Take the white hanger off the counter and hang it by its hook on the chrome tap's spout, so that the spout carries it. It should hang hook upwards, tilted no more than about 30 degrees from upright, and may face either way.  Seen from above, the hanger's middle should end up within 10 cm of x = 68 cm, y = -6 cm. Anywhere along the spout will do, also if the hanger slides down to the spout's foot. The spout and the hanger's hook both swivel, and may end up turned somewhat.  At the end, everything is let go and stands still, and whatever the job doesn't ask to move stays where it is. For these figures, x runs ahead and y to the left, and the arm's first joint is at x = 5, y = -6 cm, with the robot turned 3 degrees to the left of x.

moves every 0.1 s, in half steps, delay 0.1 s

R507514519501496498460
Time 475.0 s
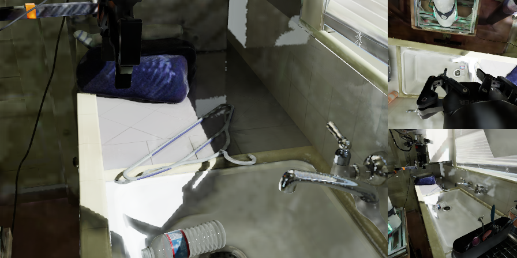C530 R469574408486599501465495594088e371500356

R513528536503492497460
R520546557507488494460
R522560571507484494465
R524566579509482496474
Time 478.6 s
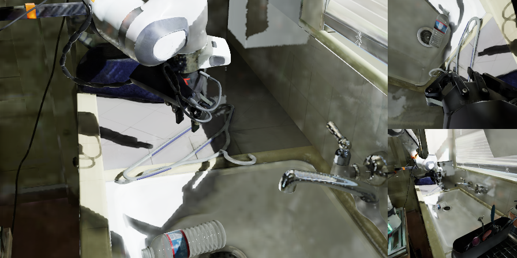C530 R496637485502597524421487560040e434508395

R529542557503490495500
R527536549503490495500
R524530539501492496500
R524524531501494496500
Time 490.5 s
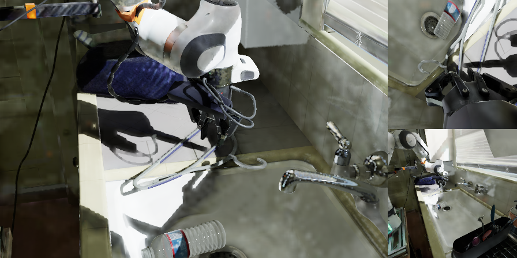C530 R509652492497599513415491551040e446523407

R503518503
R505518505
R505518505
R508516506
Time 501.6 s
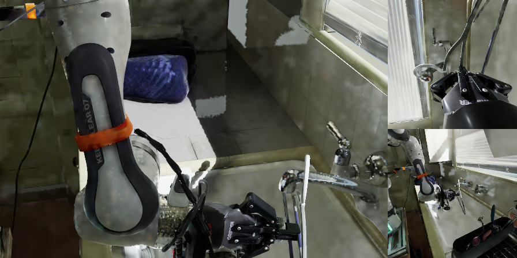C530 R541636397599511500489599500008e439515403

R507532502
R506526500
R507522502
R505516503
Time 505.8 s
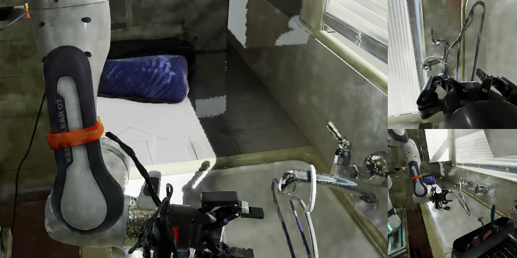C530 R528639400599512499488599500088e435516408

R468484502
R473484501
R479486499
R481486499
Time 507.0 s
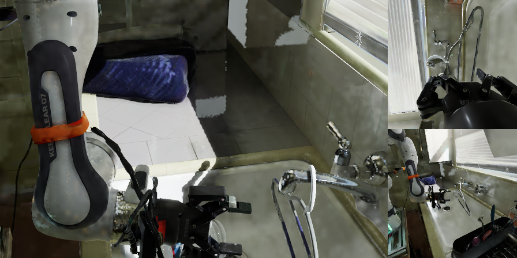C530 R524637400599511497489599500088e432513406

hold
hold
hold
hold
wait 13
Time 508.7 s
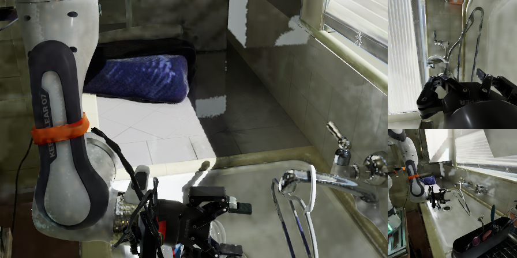C530 R524637400599511497489599499088e433513406

hold
hold
hold
hold
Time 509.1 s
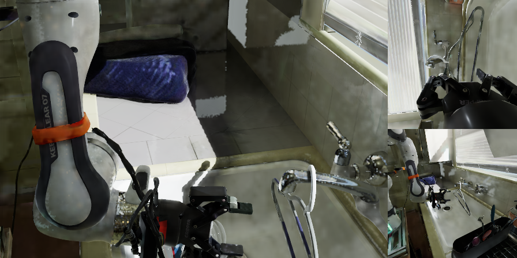C530 R524637400599511497489599499088e433513406

hold
hold
hold
hold
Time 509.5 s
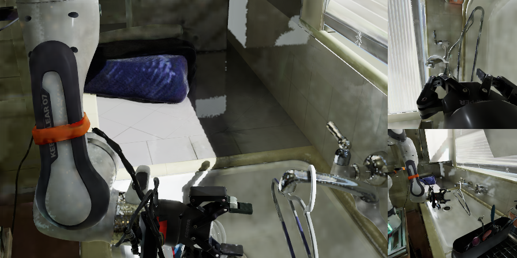C530 R524637400599511497489599499088e433513406

hold
hold
hold
hold
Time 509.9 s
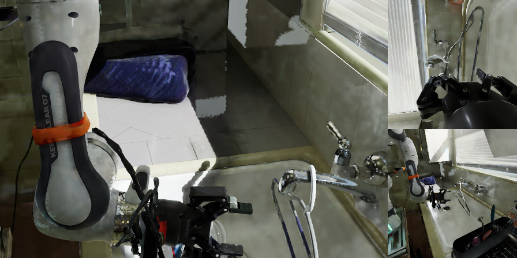C530 R524637400599511497489599499088e433513406

done
